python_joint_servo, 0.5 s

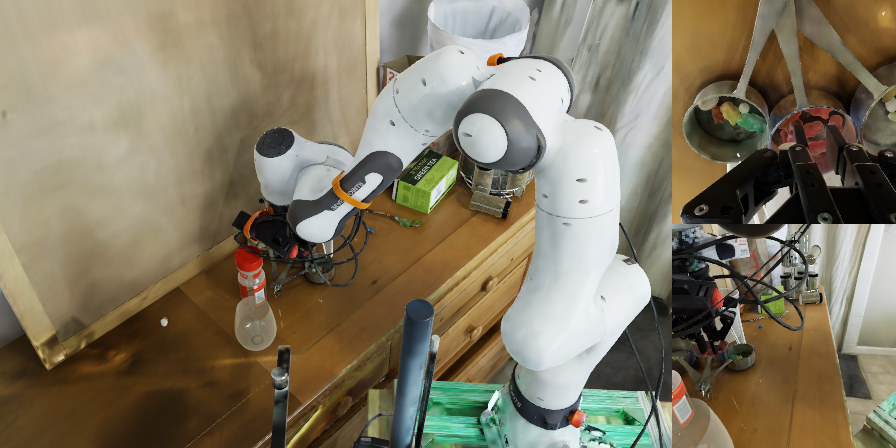R joints 36 18 21 -126 -31 142 114, 335 463 35, 21 -4 -98, 53 84 8, 22. Camera -651 330 1091, 71 3 -71, 5 -100 0
arm.servo_j([0.621, 0.314, 0.375, -2.191, -0.543, 2.487, 1.988])
arm.gripper.move(0.022)

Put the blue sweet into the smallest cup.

arm.servo_j([0.603, 0.237, 0.408, -2.196, -0.442, 2.426, 1.932])
arm.gripper.move(0.021)
